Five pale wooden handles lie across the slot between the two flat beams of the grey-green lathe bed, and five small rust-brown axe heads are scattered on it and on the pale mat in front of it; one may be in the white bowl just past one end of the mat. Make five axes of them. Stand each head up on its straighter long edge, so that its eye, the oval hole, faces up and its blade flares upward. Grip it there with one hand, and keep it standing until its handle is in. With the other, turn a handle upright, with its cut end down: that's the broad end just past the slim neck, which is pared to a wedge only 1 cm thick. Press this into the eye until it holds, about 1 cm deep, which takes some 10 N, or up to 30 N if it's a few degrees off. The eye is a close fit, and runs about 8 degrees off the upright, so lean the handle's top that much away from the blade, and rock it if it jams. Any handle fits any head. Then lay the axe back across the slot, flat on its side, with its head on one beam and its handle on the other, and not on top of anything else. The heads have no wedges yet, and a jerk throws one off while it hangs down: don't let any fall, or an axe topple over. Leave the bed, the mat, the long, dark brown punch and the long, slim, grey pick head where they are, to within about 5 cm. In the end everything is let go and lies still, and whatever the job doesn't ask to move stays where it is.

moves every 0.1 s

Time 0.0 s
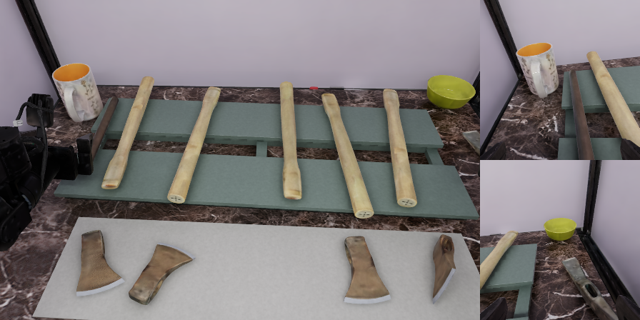C545 R626609368514514598599502485094 L419613380499519598599513499094

R490499500500494497460 L510512500492501500464
R480498500501489493460 L519524501484502500464
R466496498501481489463 L536527500478504500477
R456494497502475485487 L550519500476506500500
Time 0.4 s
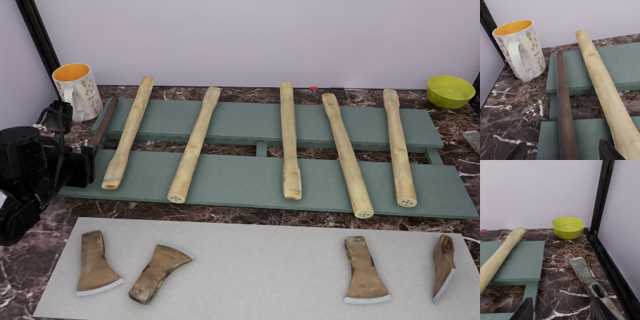C545 R621610368506515599600498494047 L427620380503534594599514492059

R446490495505470483492 L554511488476506500500
R442487493507468481500 L552510474475505501500
R440487490508467481500 L541514455473504502500
R440486488509467481500 L533517442471503503500
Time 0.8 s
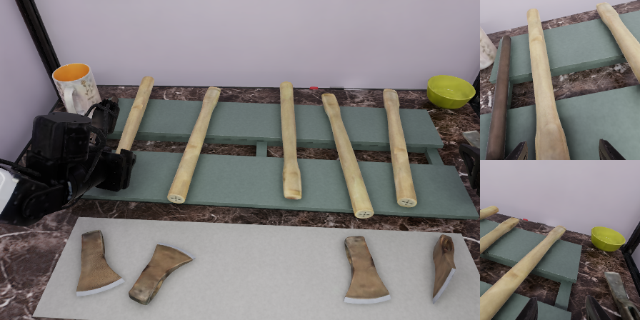C545 R605609367479514597596483523043 L446621372514553584597511477059

R442487487510467482500 L523516434471501503500
R442489486510467482500 L517514430471500503500
R443492486511467483500 L511513426469499504500
R443491486512466483500 L507513423467497505500
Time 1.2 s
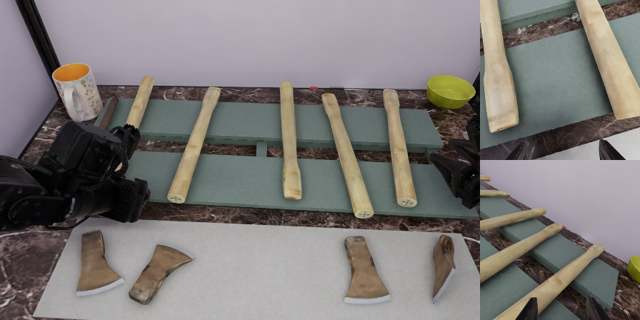C545 R589608362452514587580467550043 L456624351518573566594506467059

R444489487513466484500 L506511420466496507500
R444491487513466484500 L506510418465496508500
R445496485512466485500 L506506419467496508500
R446499483512466486500 L507502422469497508500
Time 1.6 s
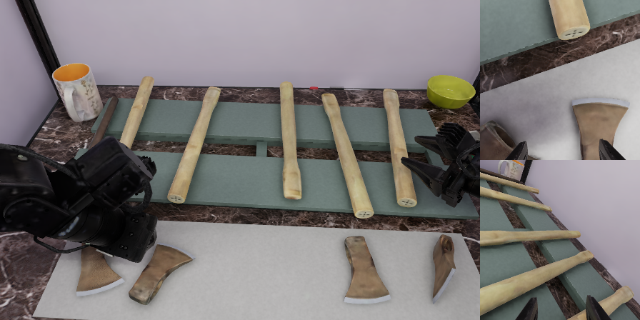C545 R573606359429514569555450567043 L462625328516589542592502462059

R447501482512467487500 L506500436475497508500
R448501480513467488500 L505498450481498507500
R448501479514466489500 L500497472488497505500
R450501478514466490500 L498497488494498503500
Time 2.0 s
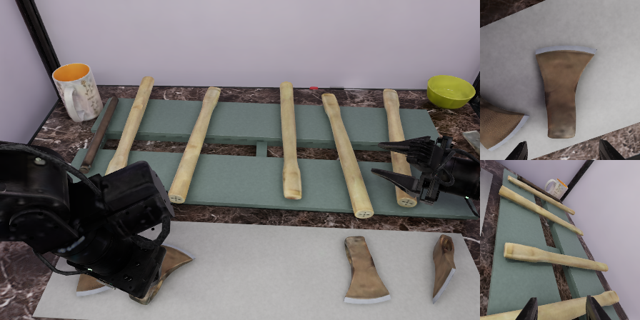C545 R558607355413517546526438574043 L466624314512596527591500459059

R450502477515466491500 L497498496497498502500
R451503475514466492500 L497498498498498502500
R453504476514468494500 L497498498498498502500
R456505477512470495500 L497498498498498502500
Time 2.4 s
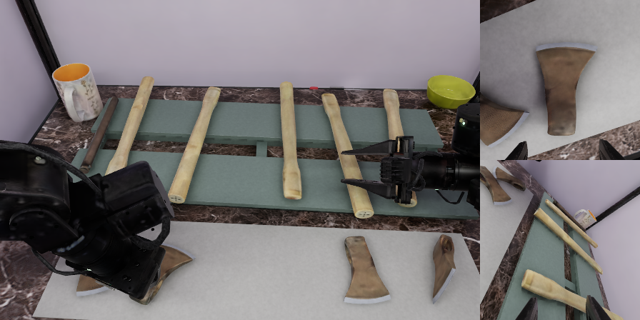C545 R543607349404520519499427568043 L465624314512596526592500460059

R464503482510476497500 L498498499
R471501487507481498500 L498498499
R482499491505488499500 L498498499
R490499494502492500500 L498499499
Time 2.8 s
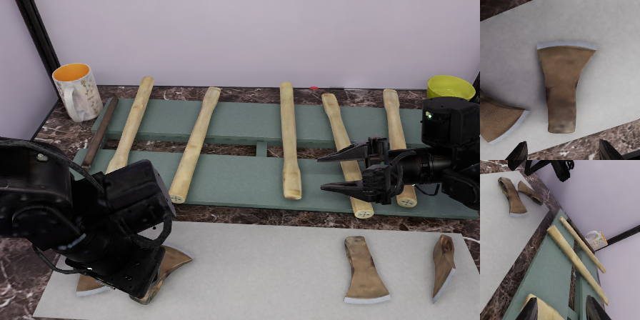C545 R535608347402521505486422561043 L465624313510596525592500461059

R495499495501495500500 L498499499
R496499497500496500500
R496498498499496500500
R496498498499497500500
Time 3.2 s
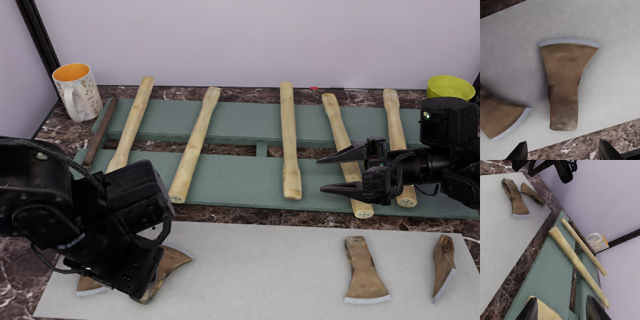C545 R534608346402522504485422560043 L465624313509597525592501461059

R497497498
R498499498
R499499498
hold
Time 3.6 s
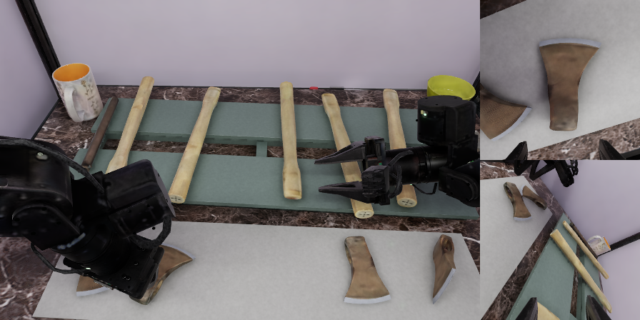C545 R534608346402522502484422561043 L465624313509597525592501461059

hold
hold
hold
R495501496502496500500 L508510506502500497500
R490503492504491500500 L515519511503500495500
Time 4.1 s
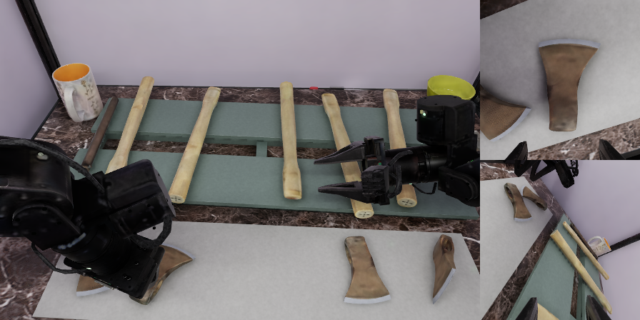C545 R533608345402521500483422560043 L466624314510596525592500461059

R481507486507485500500 L515530512503500495500
R476512481508481499500 L509538511502500497500
R473515479508480499500 L502540507501500499500
R472516478508479500500 L500537505501501500500
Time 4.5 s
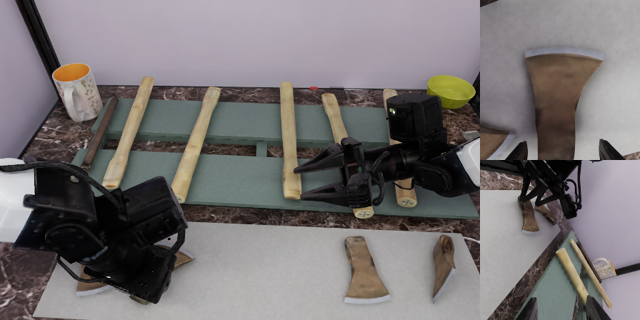C545 R524609341404522485473417549043 L468634316510596525593500463059

R477514482507483501500 L498526503500501500500
R481512486505487501500 L496516501500502501500
R491508491502493500500 L496508501
R497504495501496500500 L496506499
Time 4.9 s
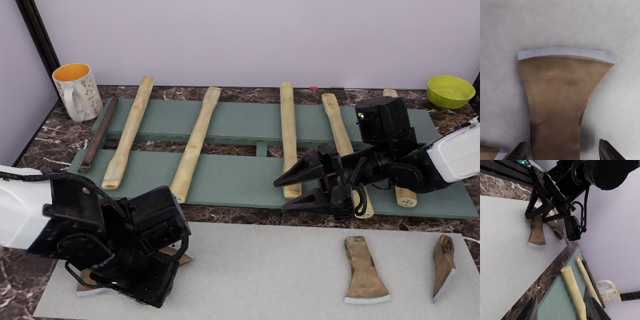C545 R518612338406523474468414540043 L468638316510596525593500463059

R501503497 L495506499
R502503498 L494506498
R502502498 L494506498
R502502499 L494506498
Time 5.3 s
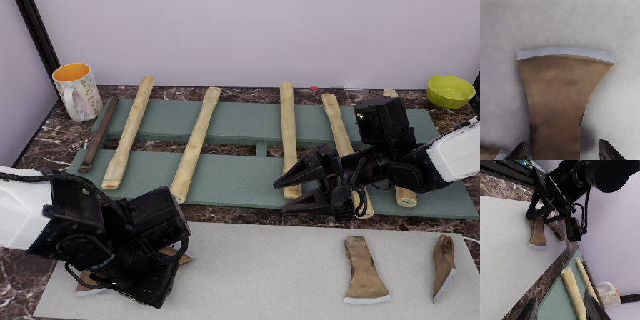C545 R518612338406523473468414539043 L467639316510596525593500462059

R501502499 L495506499
R501502500 L498503500
hold
hold
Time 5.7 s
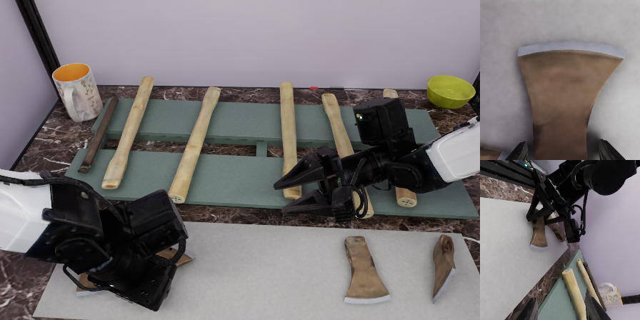C545 R518613337407523472467414540043 L467640316510596525592501461059

hold
hold
hold
L499500500500499500460
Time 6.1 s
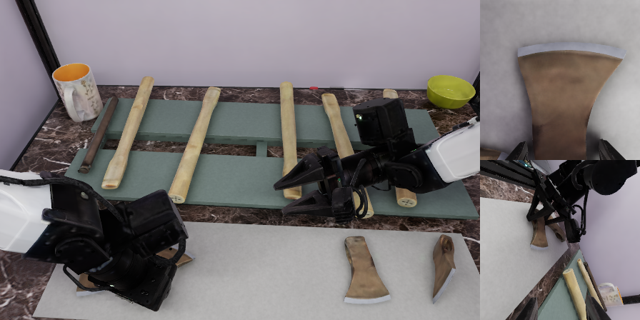C545 R518613337407523472467414540043 L467640316510596525592501461051

L499500500500499500460
L499500500500499500460
L500500500500499500466
L500500500500499500466
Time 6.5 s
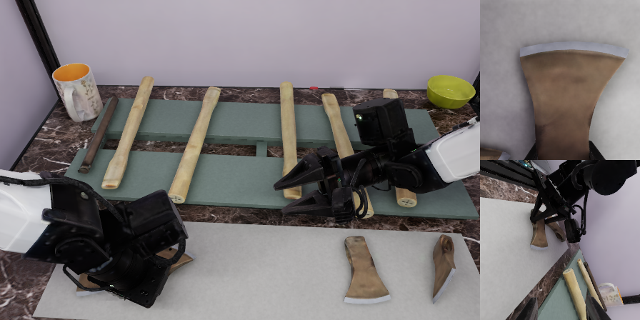C545 R518613337407523472467414540043 L466640316510596525592501461035

L500500500500500500466
L497487499500500501490
L494475499500500503490
L499458501501501500490
L509442505503502496490
L531437511503508486490
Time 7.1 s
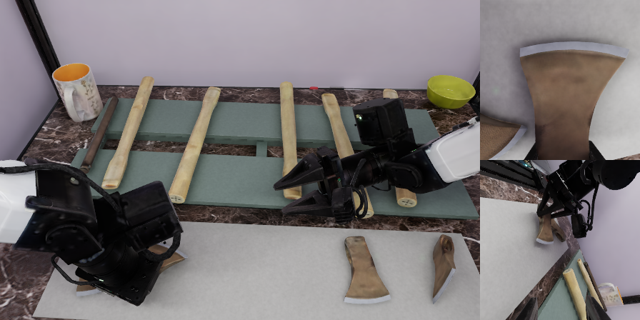C545 R518613337407523472467414540043 L465633315507597523592503461035

L546440513502514480490
L555450512499522477490
L559456510497528475490
L563456510497531472490
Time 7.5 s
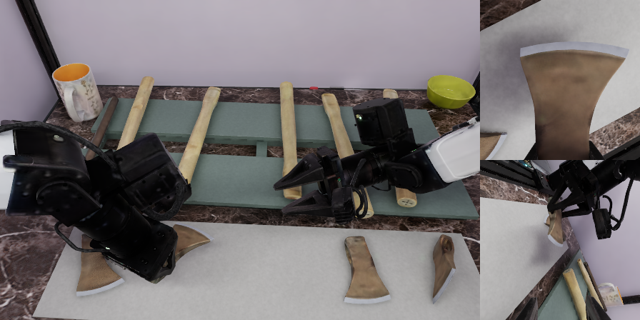C545 R518613337407523472467414540043 L475623316525596514584486448035

L568456511498532469490
L567458510498532469490
L564458508498533469490
L559463510498530470490
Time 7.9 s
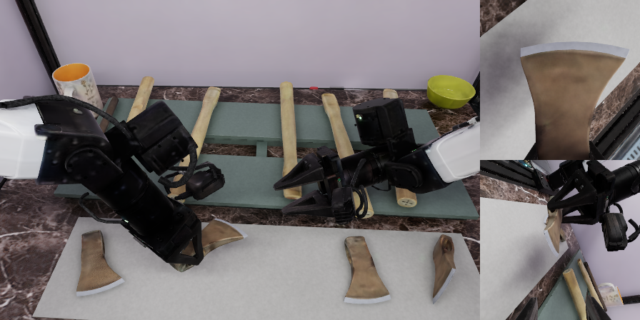C545 R518613337407523472467414540043 L487619318542591497566467433035

L555467512498527471490
L546475515498520477490
L539481518499515481490
L532478514501510484490
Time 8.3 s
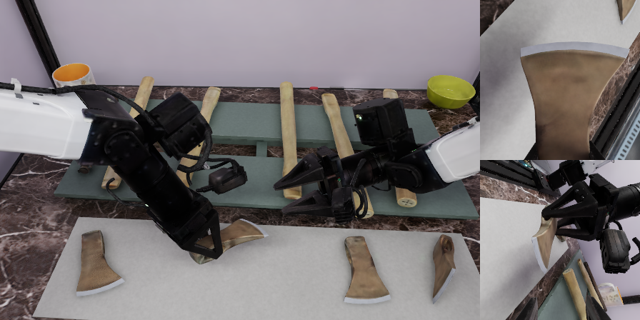C545 R518613337407523472467414540043 L493621321548586483554456428035

L528475510503508484490
L526470506504507485490
L526469505504506484490
L525469506504506485490
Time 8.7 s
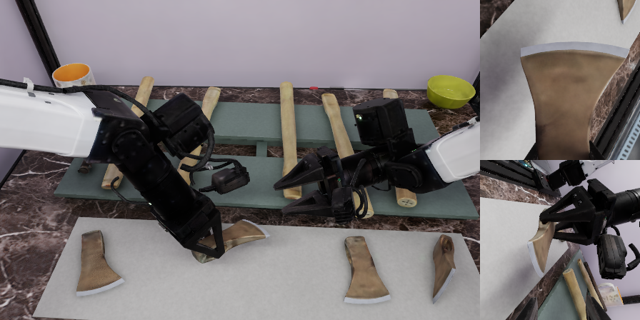C545 R518613337407523472467414540043 L494622321549585482552455427035

L525470506504505485490
L523472506504505486490
L517478504503503489490
L509487500501502494490
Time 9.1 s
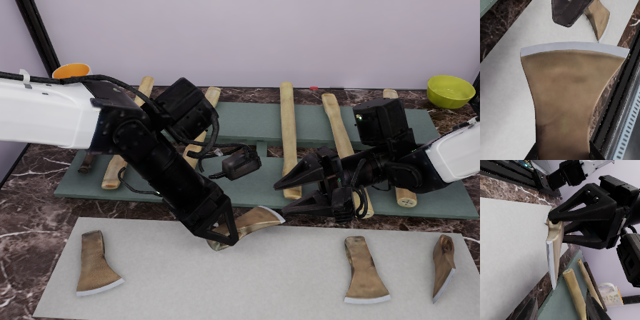C545 R518613337407523472467414540043 L500616323557580482544452424035

L503493498
L500496498
L499496499
L499497499
L499497499
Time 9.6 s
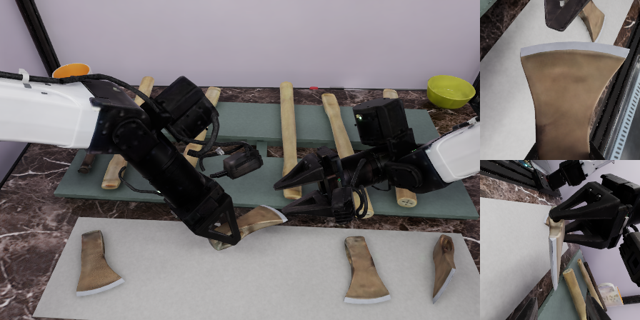C545 R518613337407523472467414540043 L500615323558579481543451424035

L499497499
hold
hold
L499502499
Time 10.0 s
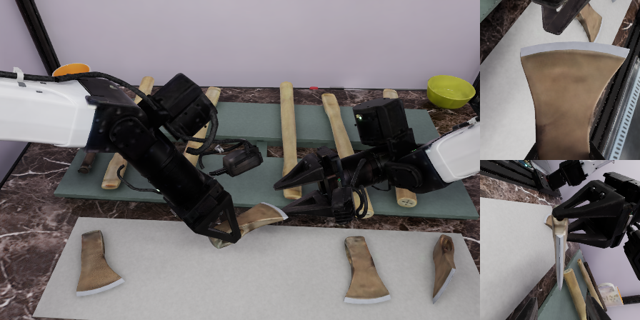C545 R518613337407523472467414540043 L500614323559579482542451424035

L498502500
L498502500
L499502500
L499502500
hold
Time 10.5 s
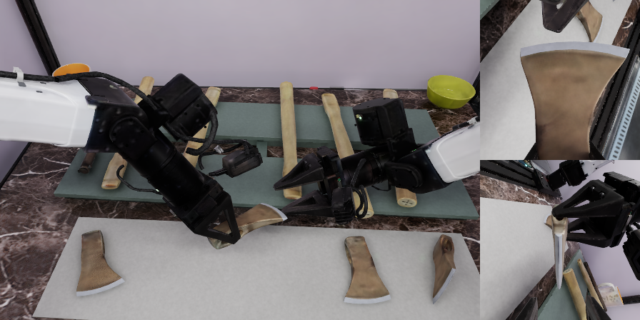C545 R518613337407523472467414540043 L500614323559579482543451424035

L499502501
R490498496500501501500
R481497492501503501500
R474498485
R470501479500503500500
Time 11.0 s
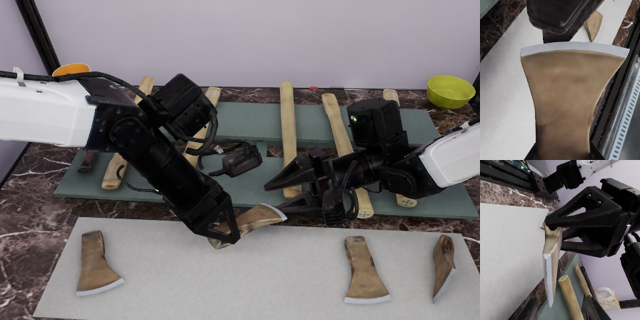C545 R513611334406521472469413538043 L500614323558579482543451424035

R473506476499502499500
R476511476498501498500
R486511485498502498500
R493509493498503498500
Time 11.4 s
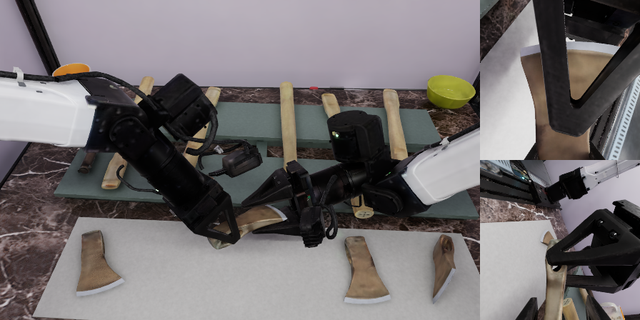C545 R505612327407521469468413538043 L500614323558579482543451424035

R499506500499504498500
R501506501499504498500
R502506501499504498500
R502506500500503498500
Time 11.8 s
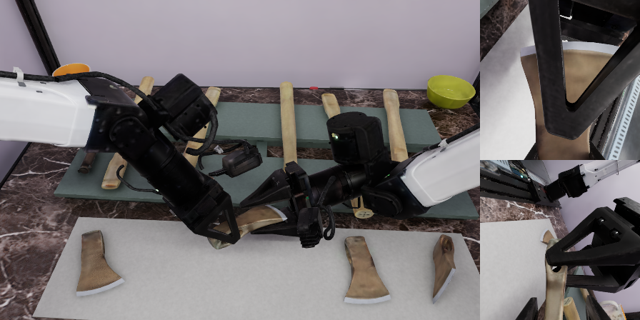C545 R505613328407521470468414540043 L500614323558579482543451424035

R502505500
R501502500
hold
hold
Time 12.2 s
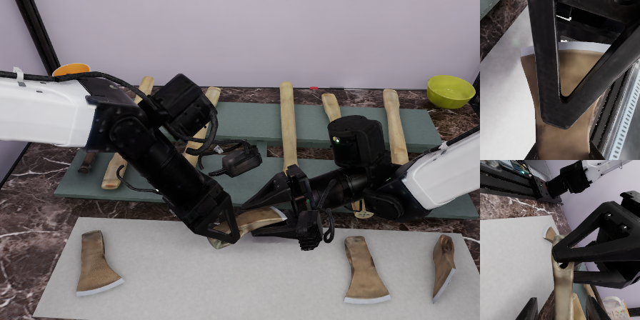C545 R505614328407523472467415541043 L500614323558579482543451424035

R500498499
R499498499
R499498499
R499498499
R500498499
R500498499
R500498500
R500498500500500501460
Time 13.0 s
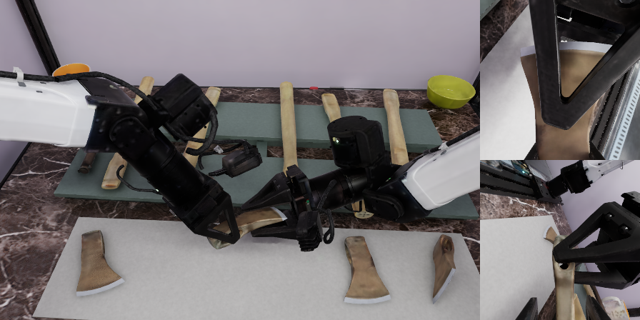C545 R505614328407523472467414540034 L500614323558579482543451424035

R500498500500500501460
R500498500500500501476
R500499499499500500487
R500499499499500500487
R500499499499500500487
hold
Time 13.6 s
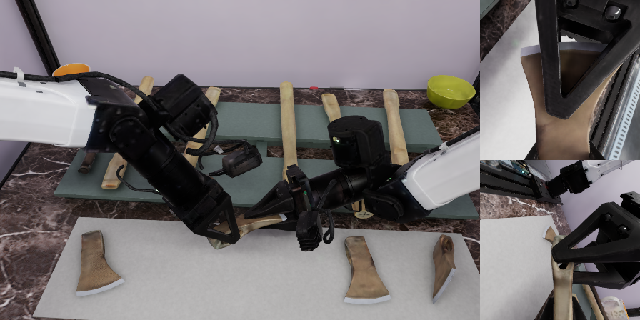C545 R505614328407523472467414540013 L500614323558579482543451424035

hold
R499492500501499502490 L500500500500500500524
R498485500503498505490 L500501500500500500524
R497479500505497507490 L490494498498501502523
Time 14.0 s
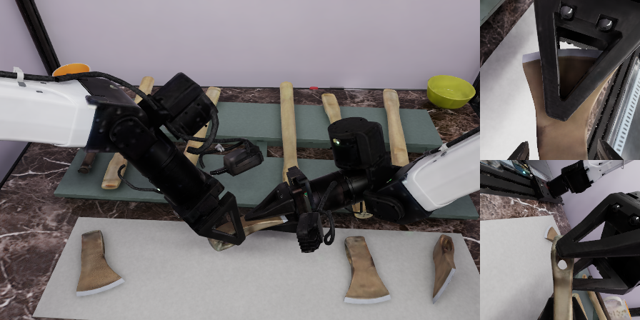C545 R505615327407523472467415541013 L501614323560578483542451424057

R495469501508497510490 L476489494496502505500
R494469501508497510490 L461484506494497510492
R494469501508497510490 L449481518494491515491
R494471504504500508490 L442488535493484520494
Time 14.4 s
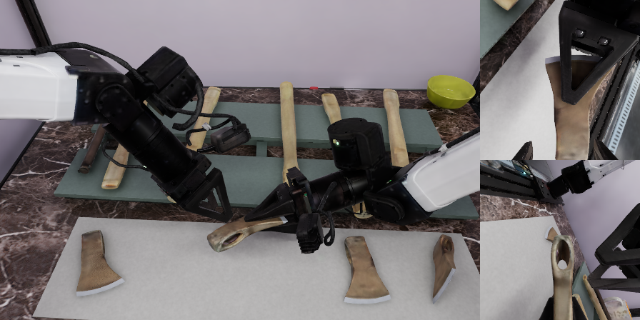C545 R505615327407523472467415541013 L495606330559579486547452426050

R494472506499504507490 L437500542491480525500
R494476507493509504490 L433515546489478529500
R495479507489513502490 L431528547486477532500
R495479508485516501490 L429536545484477534500
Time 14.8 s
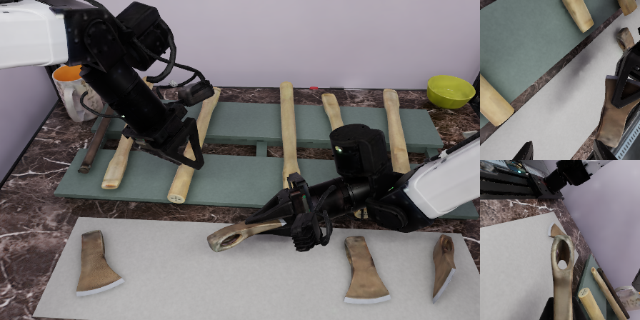C545 R506617327406525477466424555013 L482603351548588497569460440049

R495476509483519502490 L427535543484476534500
R494470512482520503490 L425530542484475532500
R493467513482521505490 L423526541485474531500
R492466514482521506490 L422526539485474530500
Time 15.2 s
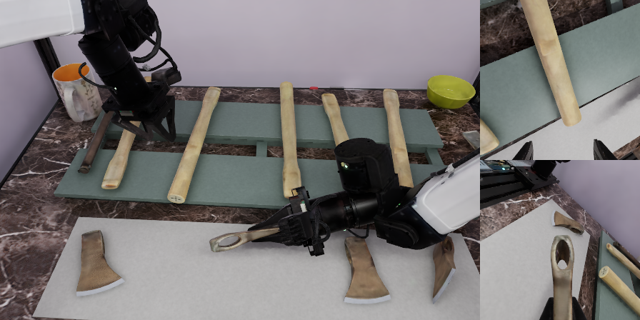C545 R507621326405529488473444578013 L466607372529596502589474462049

R492466513482522507490 L422527537485474529500
R493468513482522508490 L428532532486476527500
R493468513482522508490 L433535527486477524500
R493468513483522510490 L444534516486482520500
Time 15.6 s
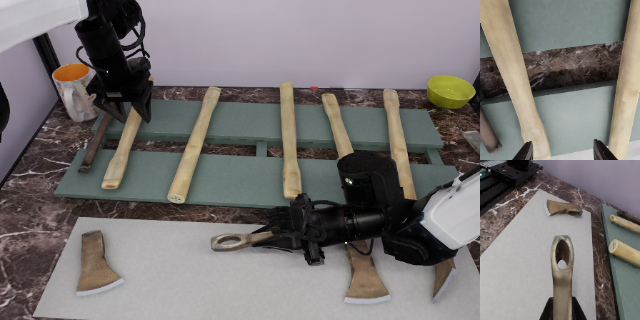C545 R507624325406534500488467594013 L450613391512599505598489485049

R493467514483522510490 L454531509487485517500
R493468513484522511490 L467524496488491513500
R492469512484521512490 L477517487489495510500
R491469512488519513490 L483513481489497508500
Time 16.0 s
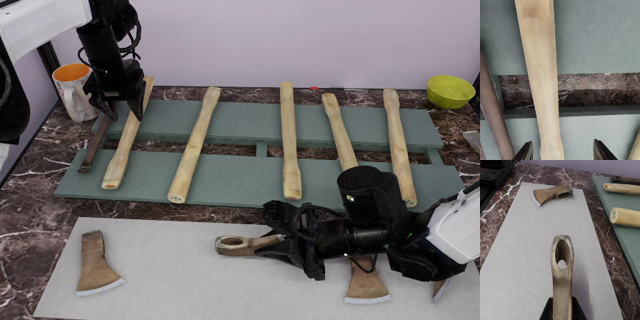C545 R509628324409540510507491599013 L445617397507600505600494493049

R490468511492516514490 L484512482489498507500
R488468512499511516490 L484512482489498507500
R486471513504507517490 L484512482490498507500
R489489512505505512490 L485513482489498507500
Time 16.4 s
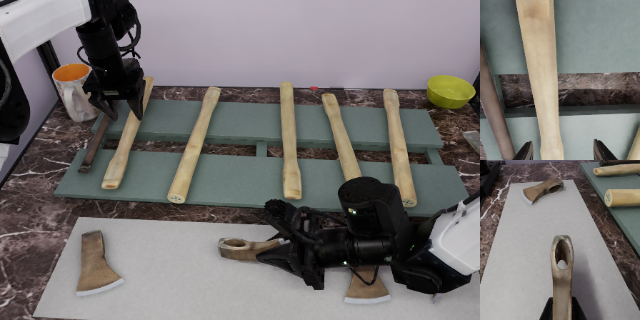C545 R509630324410540516518502598013 L445617397506600505600494493049

R493510509503503506490 L485514481489498507500
R498516506502502501490 L485514482489498507500
R499511504502502500490 L488511486492498505500
R498504505 L492507489494499504500
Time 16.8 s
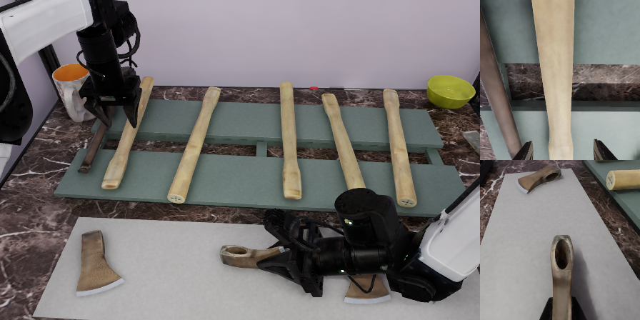C545 R510636324411542516520504598013 L442619394501600498600499495049

R499506504502502500490 L497503493497499502500
R499505504 L500501496
R499505504 L501501498
R499505503 L502500499
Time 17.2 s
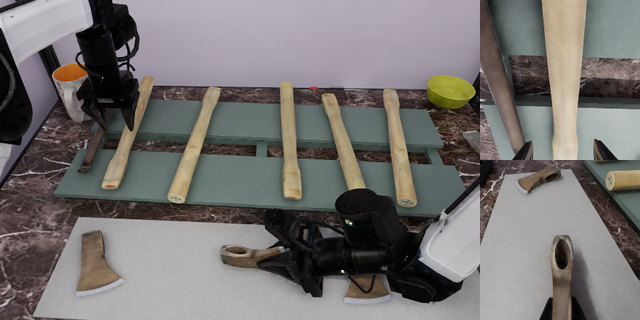C545 R510636324411542516520504598013 L440620392499600496600501496049

R499506503 L502500500
R499505503 L502499501
R499505503 L502498502
R500505503 L502498502
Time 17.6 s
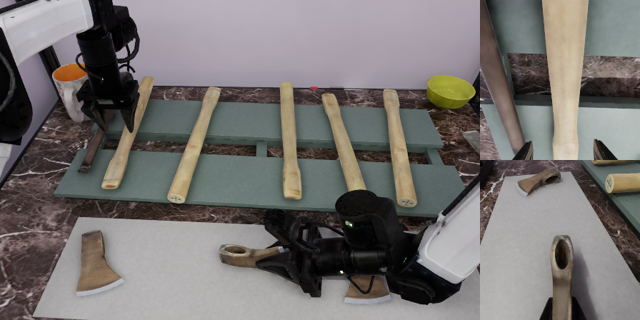C545 R510636324410540517520503598013 L440621392499600495600501496049

R501506503 L502498502
R501506502 L502498502
R501505502 L502498502
R502506502500501497490 L502498501
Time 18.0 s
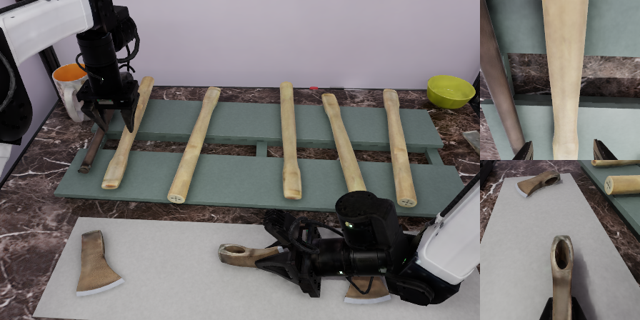C545 R509636324410539518520502598013 L440621392499600495600501496049

R502505502500500497490 L502498501
R502505502499500497490 L502498501
R502505502 L501498501
R502505502 L501498501
R502505500 L500498501
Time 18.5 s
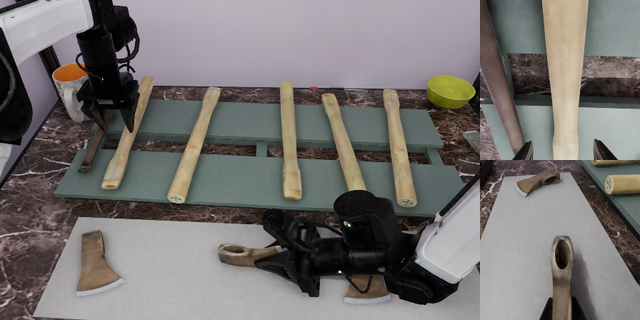C545 R509636324410540517520502598013 L440621392499600495600501496049

R502505500 L500498501
R502504499 L500498501
R502504500 L500498501
R502504499
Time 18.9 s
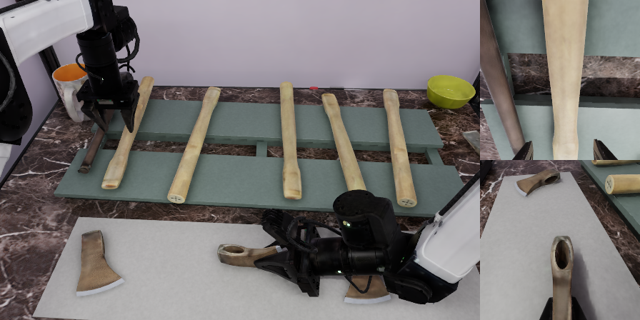C545 R509636324410540517520502598013 L440621392499600495600501496049

R503504500
R502504499
R502504499
R502503499
R502502499
R502503499
R502503499
R502502499
R502502499
R502502499
R502502499
R502502499
R502502499
R502502499
R502502499 L502507505502500499500
R502502499 L503516509504500499500
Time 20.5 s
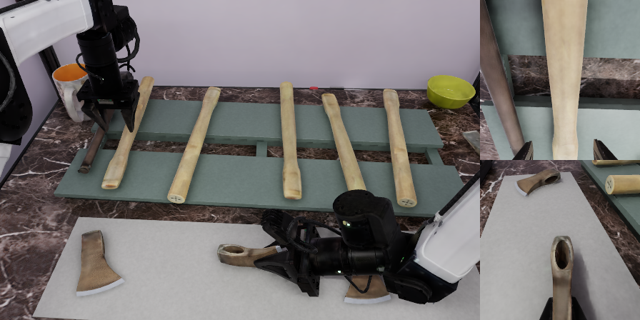C545 R509636324410540517520501598013 L441621393499600496600500496049

R502502499 L503526508503500499500
R501502499 L503532504
R501502499 L502531500500500500500
R501502499 L501530497498500500500
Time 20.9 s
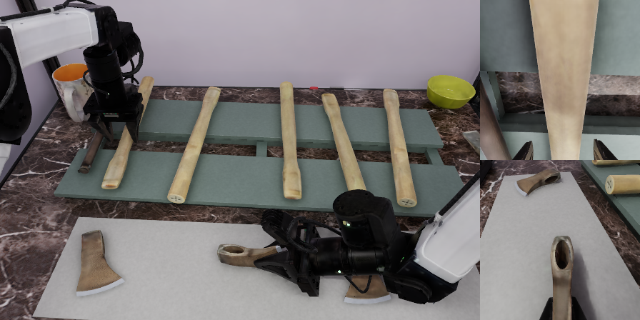C545 R509636324410540517520501598013 L441630393499600496600500496049

R501502499 L500520497
R501502499 L500512498
R501502499 L501509498
R501502499 L500508497
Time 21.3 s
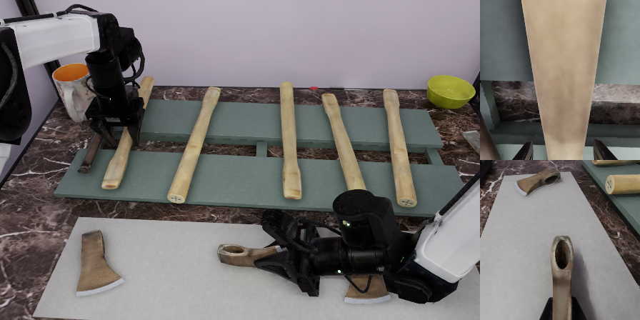C545 R509636324410540517520501598013 L441632394500600497600500496049

R501502499 L500508496
R501502499 L499508495
R501502499 L500508495
R501502499 L500507496
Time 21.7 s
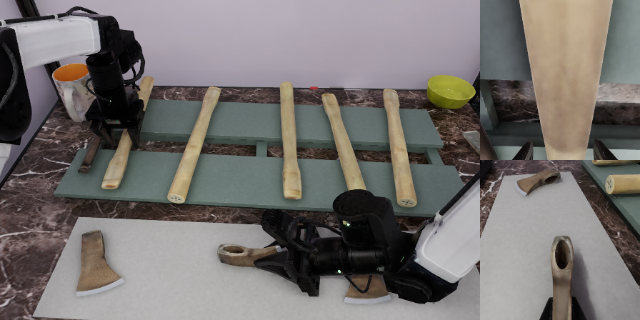C545 R509636324410540517520501598013 L441633393499600496600501496049

R501502499 L501504498
R501502499 L500503499
R501502500 L500503499
R501502499 L500503499
R501502499 L501502499
R501502500 L501502500
R501502500 L500502500
R501502499 L500502500
R501502499 L500502500
R501502499 L500502500
R501502499 L500502500
R501502500 L500502500500500500460
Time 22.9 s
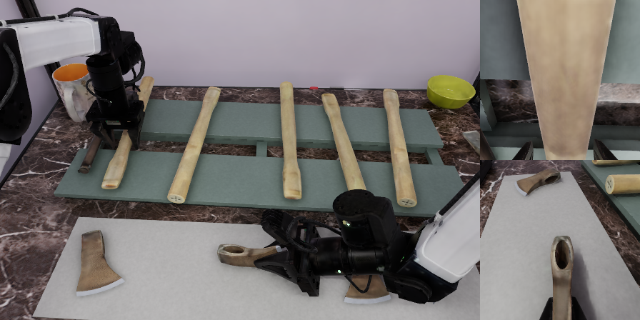C545 R509636324410540517519502598013 L441633393500600496600500496042

L500501500500500500460
R501502499 L500500500500500500466
L499500500500500501472
L499500500500500501472
